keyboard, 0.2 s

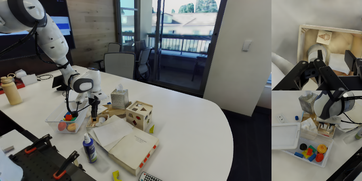R -288 582 756, -10 99 -5, -13 4 99, 45. Camera 666, -1 45 89, 100 1 0

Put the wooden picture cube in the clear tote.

> a4 f2 s4 e1
